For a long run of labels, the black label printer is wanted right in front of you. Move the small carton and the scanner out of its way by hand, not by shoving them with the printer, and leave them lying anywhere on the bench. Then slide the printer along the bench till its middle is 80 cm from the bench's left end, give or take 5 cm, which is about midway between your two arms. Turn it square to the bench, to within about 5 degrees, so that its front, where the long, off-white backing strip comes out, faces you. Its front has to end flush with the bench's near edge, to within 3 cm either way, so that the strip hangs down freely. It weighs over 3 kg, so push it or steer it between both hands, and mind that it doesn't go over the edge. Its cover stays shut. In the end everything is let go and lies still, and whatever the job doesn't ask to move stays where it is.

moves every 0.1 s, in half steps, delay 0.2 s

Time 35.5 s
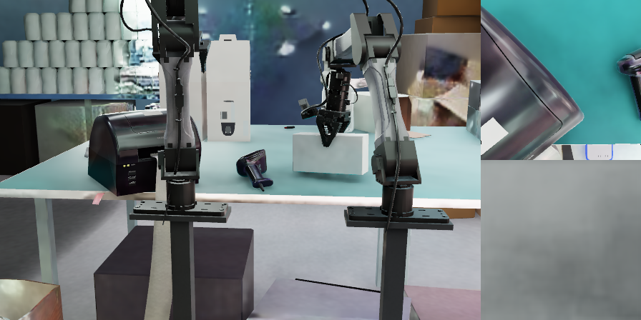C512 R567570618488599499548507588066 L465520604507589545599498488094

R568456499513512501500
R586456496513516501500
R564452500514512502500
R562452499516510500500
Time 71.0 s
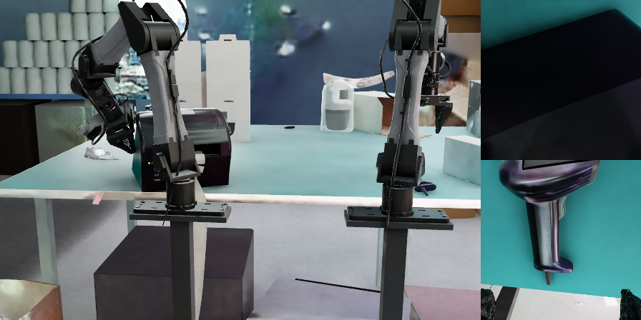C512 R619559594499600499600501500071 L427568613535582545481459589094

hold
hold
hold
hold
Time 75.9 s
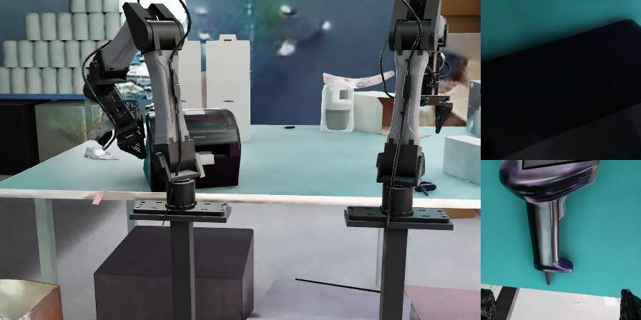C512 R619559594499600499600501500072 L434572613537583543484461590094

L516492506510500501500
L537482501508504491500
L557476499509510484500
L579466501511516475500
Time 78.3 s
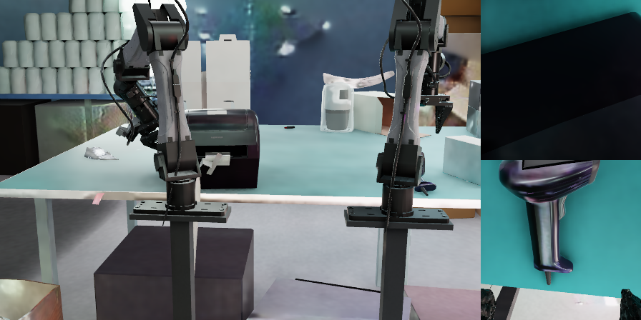C512 R619559594499600499600501500072 L452570619548582532503461592094

L572472473507512477500
L597462466504520466500
L614458465503526460500
L631454464503530454500
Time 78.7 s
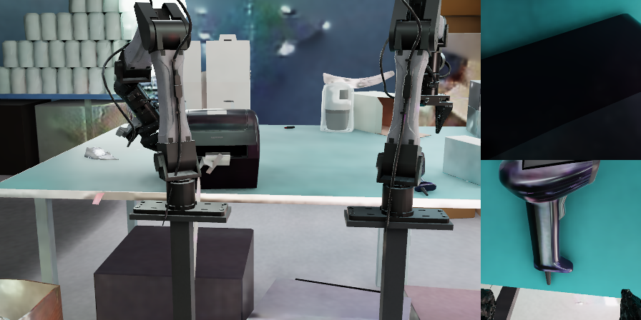C512 R619559594499600499600501500072 L452571618545581537503457590094

L643456472506536457500
L652456477509542460500
L640458480510538461500
L643460480510540461500
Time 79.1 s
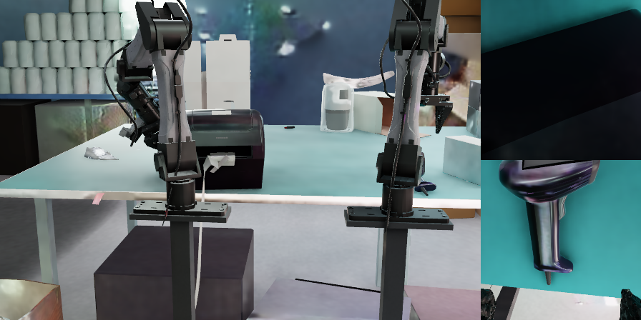C512 R619559594499600499600501500072 L457570616549581532504461592094

L642462479511542464500
L500500500500500500500
L500500500500500500500
L497498497
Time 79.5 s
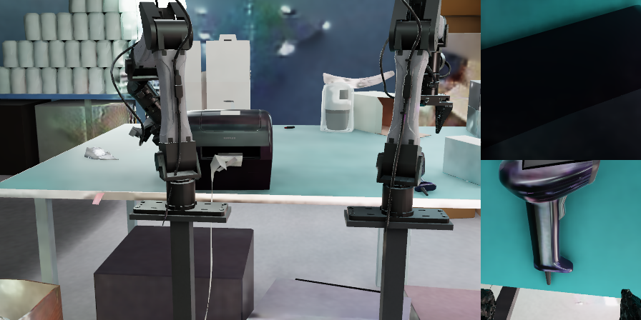C512 R619559594499600499600501500072 L462570616552580529508461592094

hold
hold
L525490490511502496500
L551482481520502496500
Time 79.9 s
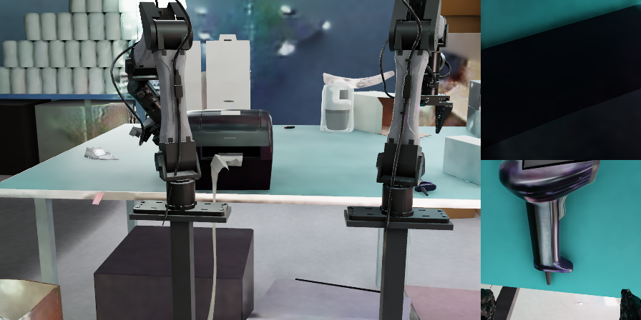C512 R619559594499600499600501500072 L462570616552580528509462592094

L575472470516508485500
L595462459505518473500
L612458461502528464500
L629454460503532457500
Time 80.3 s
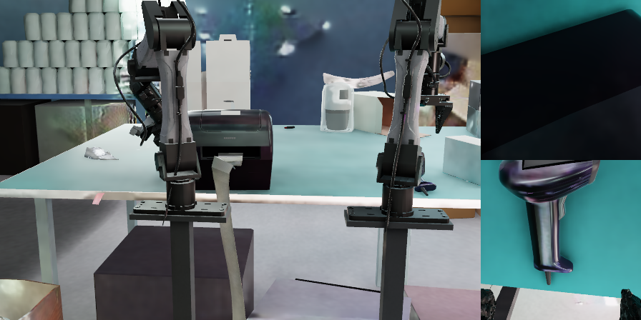C512 R619559594499600499600501500072 L462570615548581535508457590094

L642454460503538457500
L637456466506538457500
L643458469509540457500
L500500500500500500500
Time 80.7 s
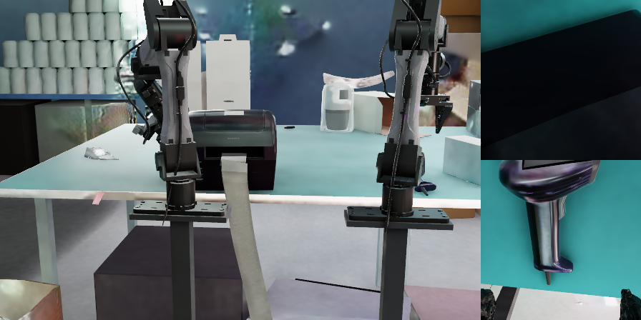C512 R619559594499600499600501500072 L465569614548582531509460591094

L500500500500500500500
L497498500
hold
hold
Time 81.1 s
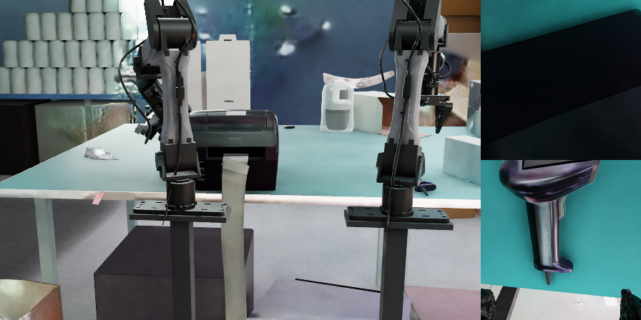C512 R619559594499600499600501500072 L466569613548582530509461592094

hold
hold
hold
hold
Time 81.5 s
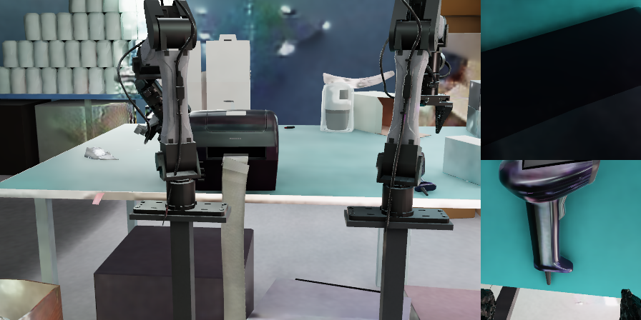C512 R619559594499600499600501500072 L466569613549582530510461591094

hold
hold
hold
hold
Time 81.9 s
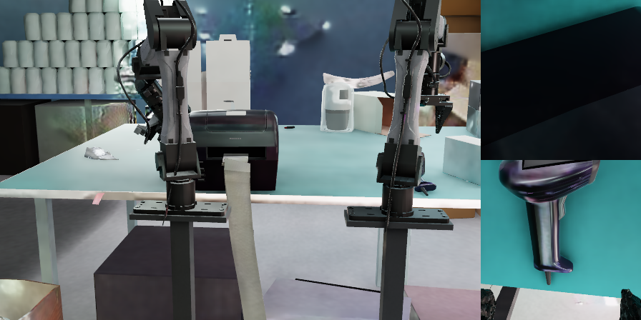C512 R619559594499600499600501500072 L466569613549582530510461591094

hold
hold
hold
hold
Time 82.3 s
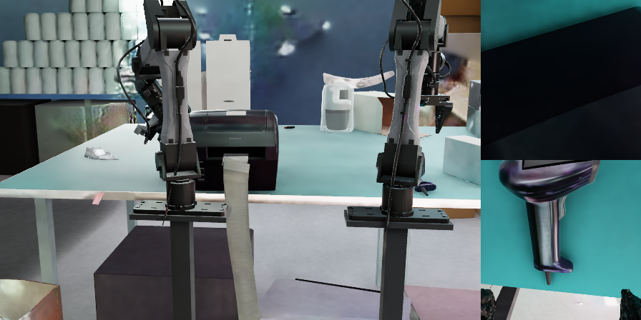C512 R619559594499600499600501500072 L466569613549582530510461591094

hold
hold
hold
hold
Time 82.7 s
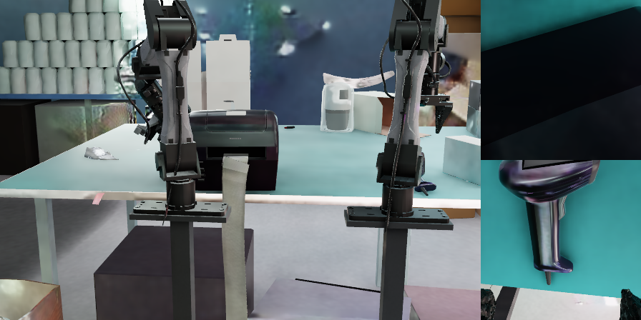C512 R619559594499600499600501500072 L466569613549582530510461591094

hold
hold
hold
hold
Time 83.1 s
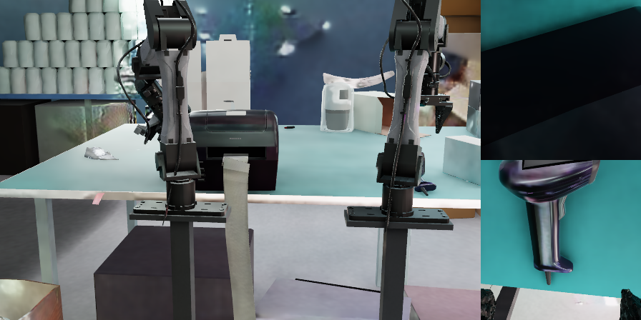C512 R619559594499600499600501500072 L466569613549582530510461591094

hold
hold
hold
hold
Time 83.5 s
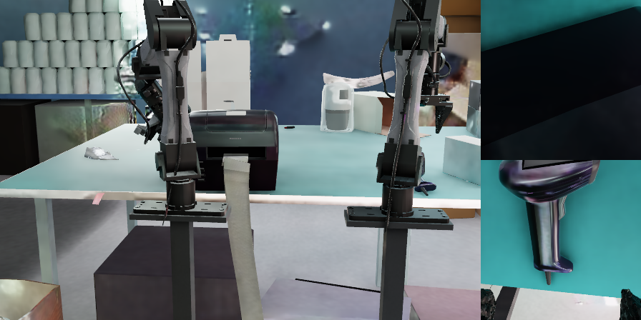C512 R619559594499600499600501500072 L466569613549582530510461591094

hold
hold
hold
hold
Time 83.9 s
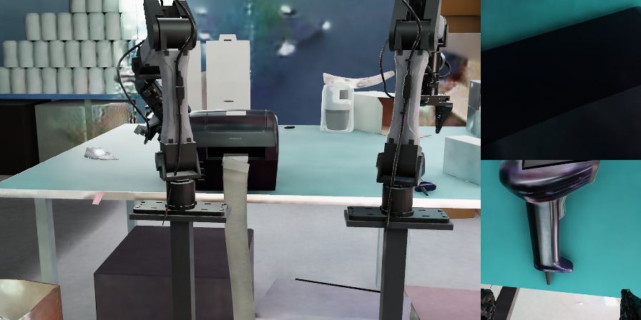C512 R619559594499600499600501500072 L466569613550582530510461591094

hold
hold
hold
hold
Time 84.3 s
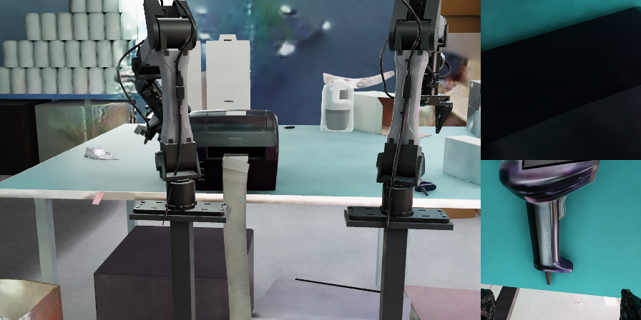C512 R619559594499600499600501500072 L466569613550582530510461591094

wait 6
L525490490508502494500
L551482481516506488500
L573474469511512478500
L594464460507520468500
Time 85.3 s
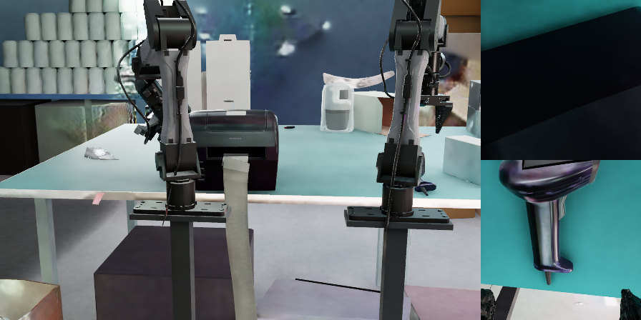C512 R619559594499600499600501500072 L466569613549581532509459591094

L610462461502526462500
L626458457502530456500
L641458459503534454500
L638460462504534456500
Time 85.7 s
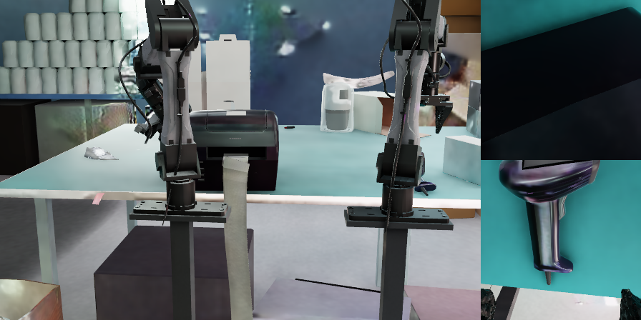C512 R619559594499600499600501500072 L466568613547582534509458590094

L647462464506538454500
L654464462506540454500
L500500500500500500500
L500500500500500500500
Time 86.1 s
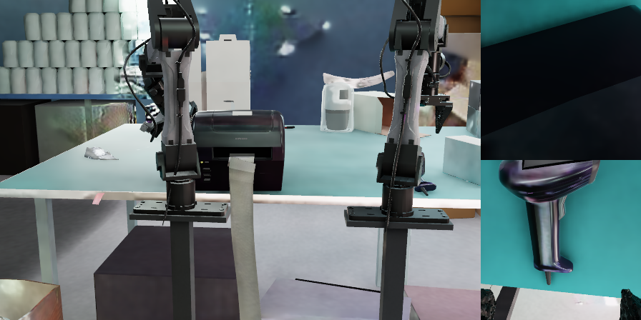C512 R619559594499600499600501500072 L470567612548582532510459591094

L494498498
L496502499
L497502500
L493524502506496502500
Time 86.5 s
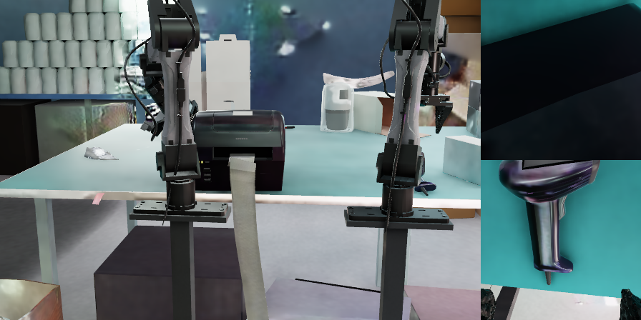C512 R619559594499600499600501500072 L470566612549581532511458590094

L490544502512494508500
L502544491507494504500
L511532475495496503500
L528514469491502495500
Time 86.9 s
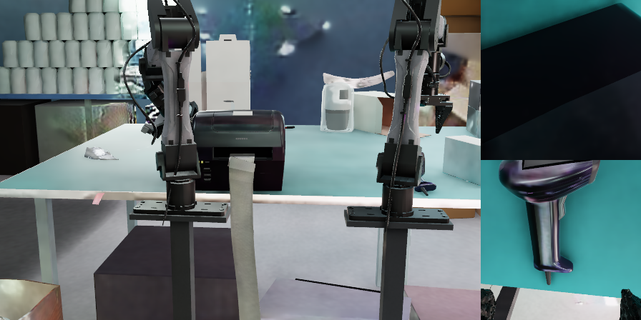C512 R619559594499600499600501500072 L471569614550578538511451587094

L546508463489508488500
L565498456489516479500
L587488447488522468500
L604482443488526465500
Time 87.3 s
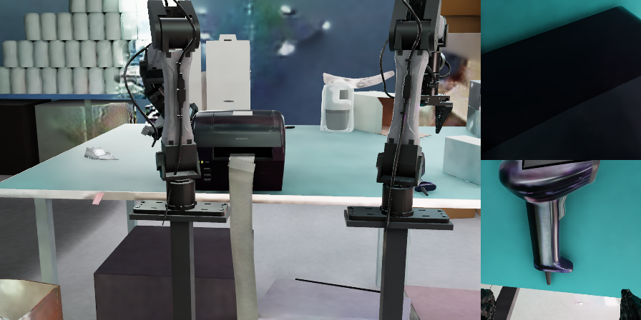C512 R619559594499600499600501500072 L471569614549578538511451587094

L620476440489532461500
L634478442490534459500
L650478446493538459500
L643480448495538458500
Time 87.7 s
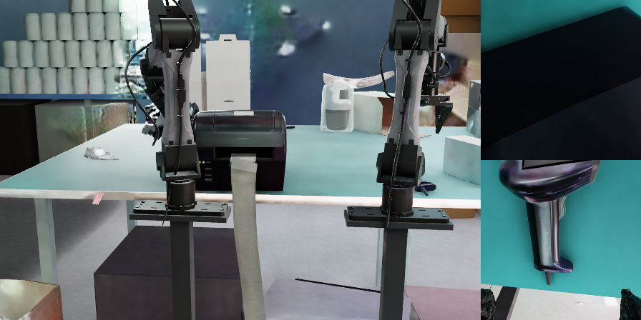C512 R619559594499600499600501500072 L472568612548580536510455589094

L633482447494538455500
L643482445496538453500
L654482444496540456500
L651482444494540455500
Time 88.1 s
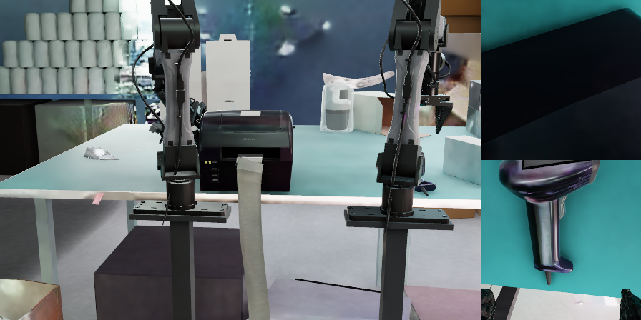C512 R619559594499600499600501500072 L476568612547581534513456589094

L641482441493540451500
L648482436491538450500
L635482438491536452500
L631482437490536451500
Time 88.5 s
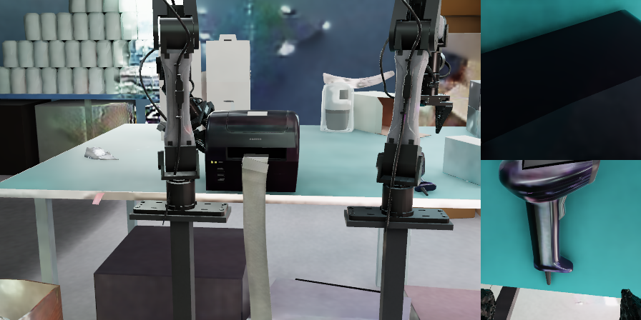C512 R619559594499600499600501500072 L481568613547582534515455588094

L500500500500500500500
L500500500500500500500
L507500498
L508500499
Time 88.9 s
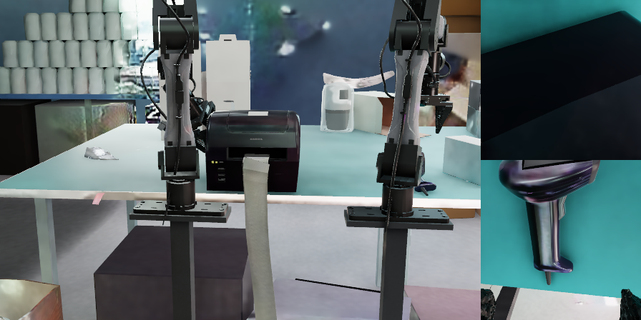C512 R619559594499600499600501500072 L481568612546582534516454588094

L510500498
L504516498
L501532499501502496500
L512530492498502493500
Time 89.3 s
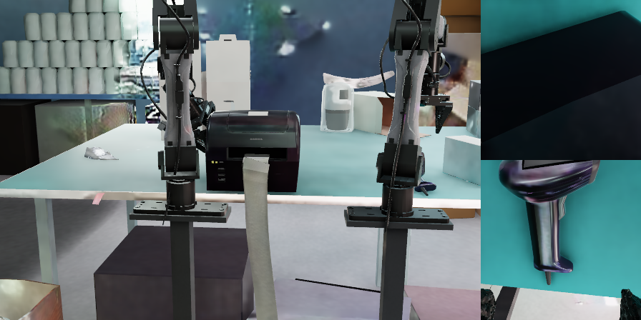C512 R619559594499600499600501500072 L481568612546582534516454588094

L523528486495504493500
L538518475491508486500
L555512466489512479500
L574500456487520470500
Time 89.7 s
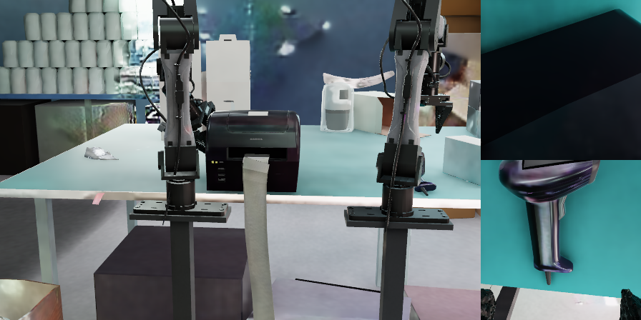C512 R619559594499600499600501500072 L481568613548580536516452586094

L594490445485526460500
L611482444486528456500
L628476437484532451500
L644476438486534453500
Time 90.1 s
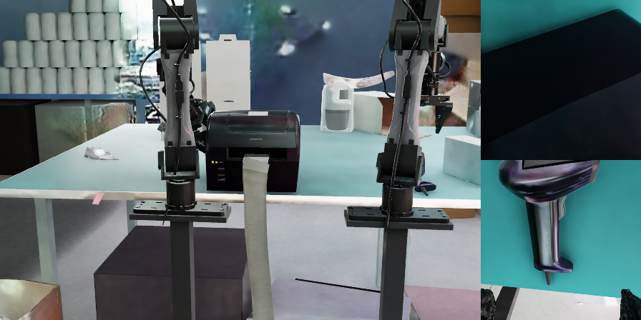C512 R619559594499600499600501500072 L481568613548580536516452586094

L642476436486534450500
L638476438485534447500
L646476435485536447500
L638476438487534448500
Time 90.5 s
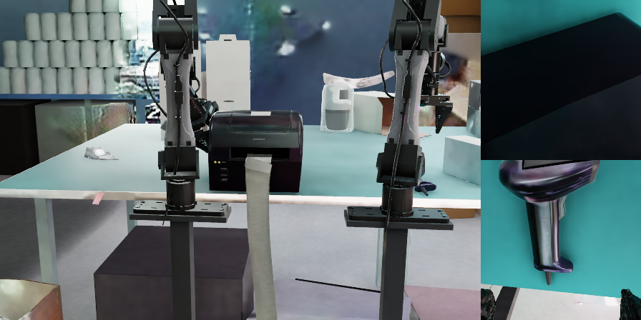C512 R619559594499600499600501500072 L484568613546581535516453587094

L632478435487534448500
L648476433488536447500
L643476435488536447500
L638478432485536447500
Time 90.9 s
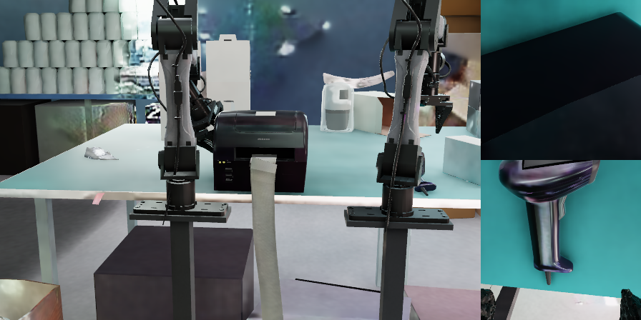C512 R619559594499600499600501500072 L487568613545582535517453587094

L630478431484536446500
L645476430484536446500
L640476432485536447500
L637478429484536446500
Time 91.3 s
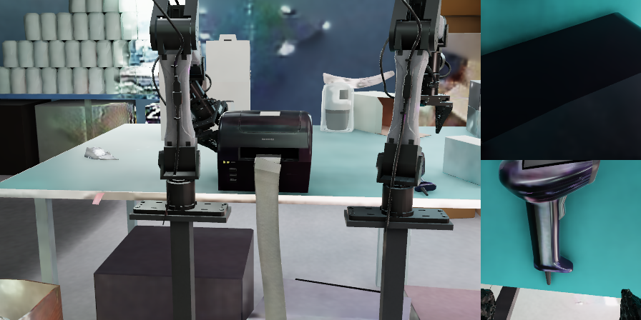C512 R619559594499600499600501500072 L490567613545582536518452586094

L629478430482536444500
L643476429483536447500
L642476428483536447500
L639476428483536447500
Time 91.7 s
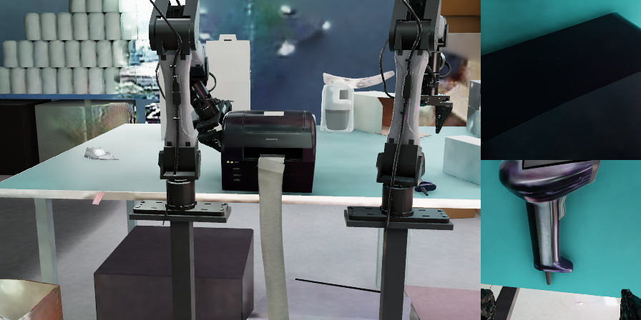C512 R619559594499600499600501500072 L492567613545582537518451585094

L500500500500500500500
L500500500500500500500
L499500499
hold
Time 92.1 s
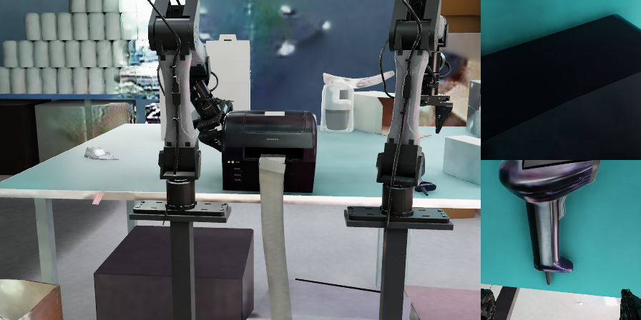C512 R619559594499600499600501500072 L492567613545582536518452586094

hold
hold
hold
hold
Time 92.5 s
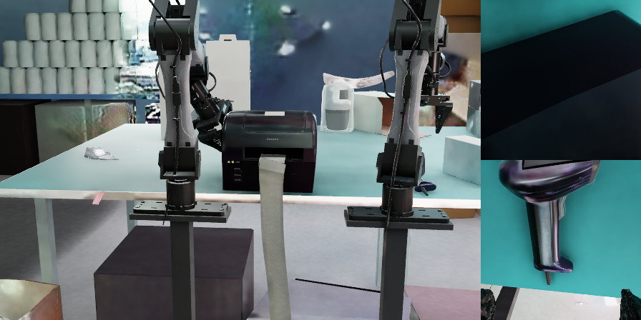C512 R619559594499600499600501500072 L492567612547581536518452586094

hold
hold
hold
hold
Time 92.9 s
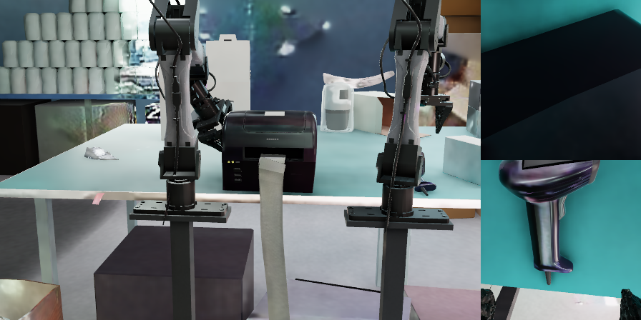C512 R619559594499600499600501500072 L492567612547581536518452586094

hold
hold
hold
hold
hold
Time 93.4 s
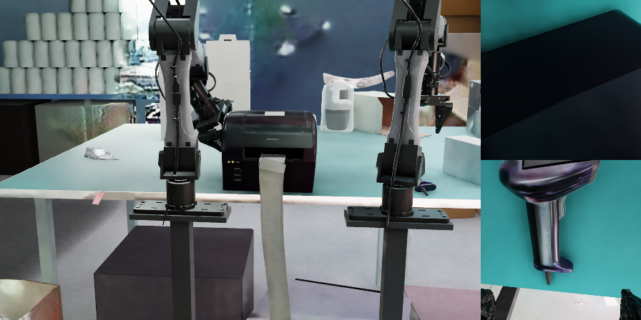C512 R619559594499600499600501500072 L492567612547581536519452586094

hold
L496522502497500497500
L493540502491500495500
L502536494490502494500
L512524484490502494500
L528506474491506489500
